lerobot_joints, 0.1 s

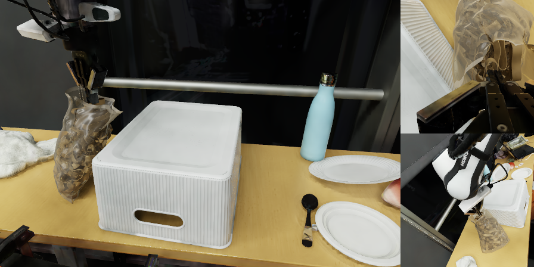R joints 14 23 1 -108 -2 132 41, 612 156 223, 0 -1 -100, 42 91 -1, 5. Camera 88 -268 443, 86 25 -45, 29 -96 1
{"j1.pos": 13.8, "j2.pos": 22.9, "j3.pos": 0.8, "j4.pos": -108.3, "j5.pos": -2.0, "j6.pos": 131.9, "j7.pos": 40.9, "grip.pos": 5}

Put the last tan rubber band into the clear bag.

{"j1.pos": 14.3, "j2.pos": 21.7, "j3.pos": 0.8, "j4.pos": -110.3, "j5.pos": -1.4, "j6.pos": 132.5, "j7.pos": 42.9, "grip.pos": 1}
